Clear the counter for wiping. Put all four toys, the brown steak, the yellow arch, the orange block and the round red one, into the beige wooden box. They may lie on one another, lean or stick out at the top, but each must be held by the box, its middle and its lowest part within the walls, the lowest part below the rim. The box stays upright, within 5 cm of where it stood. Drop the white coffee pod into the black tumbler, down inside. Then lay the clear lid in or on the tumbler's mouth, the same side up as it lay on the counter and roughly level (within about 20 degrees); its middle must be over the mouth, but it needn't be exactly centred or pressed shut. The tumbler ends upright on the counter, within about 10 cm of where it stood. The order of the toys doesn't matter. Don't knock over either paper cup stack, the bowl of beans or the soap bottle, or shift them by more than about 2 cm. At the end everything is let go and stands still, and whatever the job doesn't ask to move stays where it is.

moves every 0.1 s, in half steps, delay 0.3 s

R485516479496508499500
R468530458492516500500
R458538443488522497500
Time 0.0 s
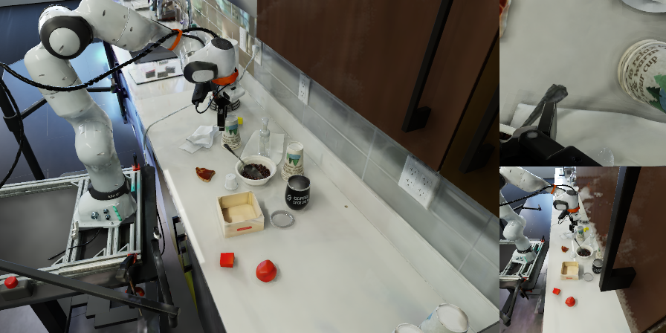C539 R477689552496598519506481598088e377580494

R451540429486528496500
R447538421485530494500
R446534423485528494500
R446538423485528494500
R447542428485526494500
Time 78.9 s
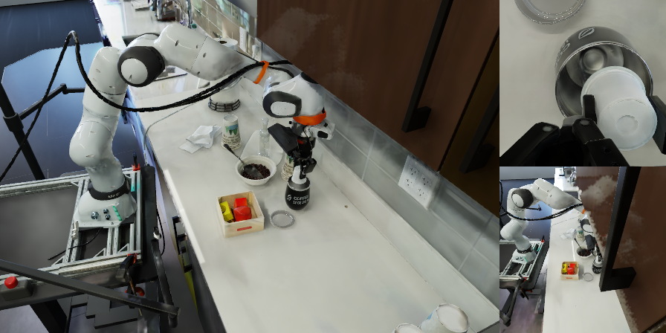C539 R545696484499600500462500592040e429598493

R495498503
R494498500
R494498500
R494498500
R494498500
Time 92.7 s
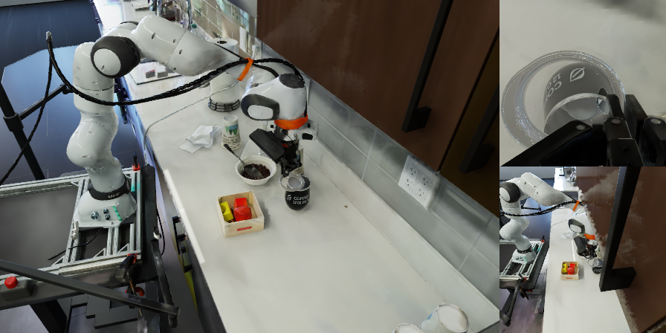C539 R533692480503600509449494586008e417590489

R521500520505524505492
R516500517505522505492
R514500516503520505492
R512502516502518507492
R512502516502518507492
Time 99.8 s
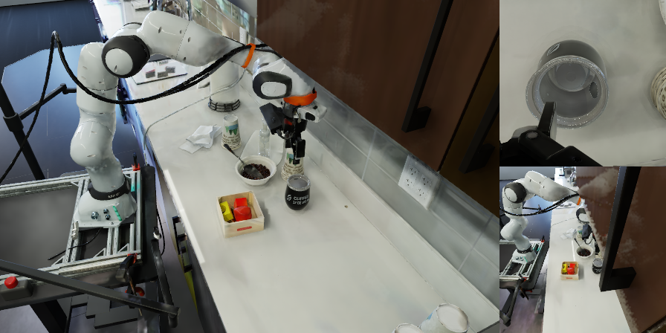C539 R538683490500600500480500598088e420592494

hold
hold
hold
hold
hold
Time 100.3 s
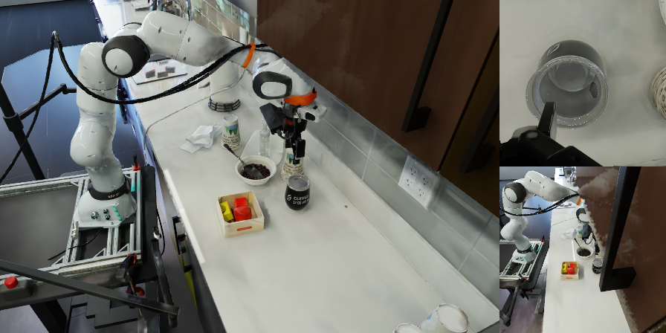C539 R538683490500600500480500598088e420592494

done
